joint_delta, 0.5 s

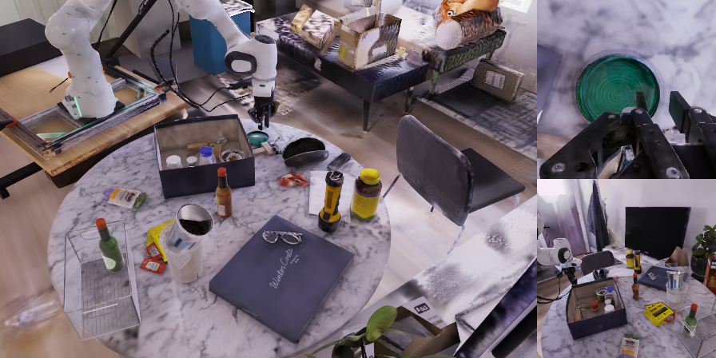R joints 39 42 0 -105 -1 148 49, 495 394 47, -1 -1 -100, 18 98 -2, 28. Camera 1427 -648 972, -50 57 -65, 75 66 0

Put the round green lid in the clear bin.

R503542498528501524508499
